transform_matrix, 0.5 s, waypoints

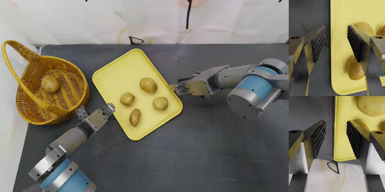R 533 -20 70, 25 46 -85, -63 75 22, 31. L 431 199 69, 50 -1 -87, 58 -74 34, 33. Camera 262 -3 768, 30 12 -95, 9 -99 -9
right matrix: -0.736 -0.629 0.251 0.533 -0.483 0.747 0.457 -0.020 -0.475 0.215 -0.853 0.070; gripper: 0.031
left matrix: 0.647 0.579 0.496 0.431 0.673 -0.740 -0.014 0.199 0.359 0.343 -0.868 0.069; gripper: 0.033

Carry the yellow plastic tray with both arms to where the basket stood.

right matrix: -0.748 -0.615 0.251 0.536 -0.466 0.755 0.462 -0.014 -0.473 0.229 -0.851 0.070; gripper: 0.032
left matrix: 0.647 0.575 0.500 0.430 0.671 -0.742 -0.015 0.198 0.363 0.345 -0.866 0.067; gripper: 0.036
